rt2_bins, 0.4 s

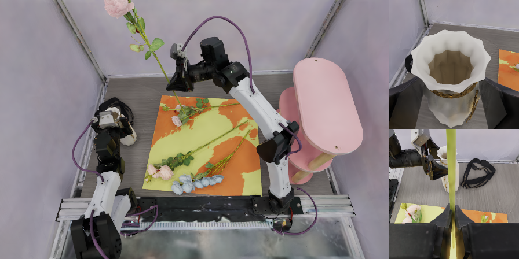R 345 114 379, 0 97 -23, 100 1 1, 2. L 321 362 197, 98 18 -6, 18 -98 0, 73. Camera -156 13 955, 49 2 -87, -1 -100 -3

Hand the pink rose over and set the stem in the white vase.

0 129 139 150 147 137 119 255 128 128 133 128 123 128 0
